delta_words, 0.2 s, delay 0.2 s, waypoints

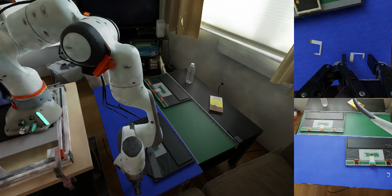R -52 813 290, 0 100 0, 24 0 -97, 46. Camera 856, 0 66 75, 100 0 0

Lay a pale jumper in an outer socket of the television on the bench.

R down 1 near 3 cw 1 close 1
